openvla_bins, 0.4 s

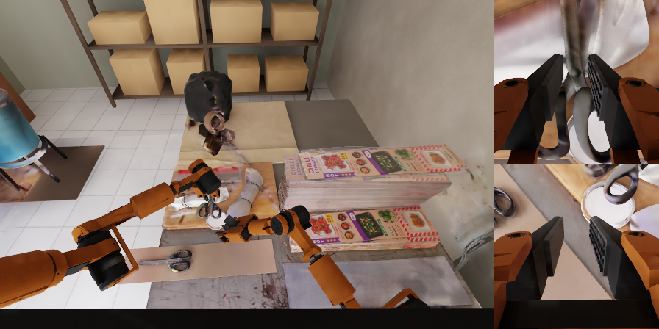R -89 240 851, -52 27 81, 57 -60 56, 24. L -155 144 998, -2 42 91, 100 -2 3, 23. Base. Camera 882, 0 -68 -74

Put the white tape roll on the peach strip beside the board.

127 128 137 127 129 128 90 129 127 128 128 128 128 0 128 128 128
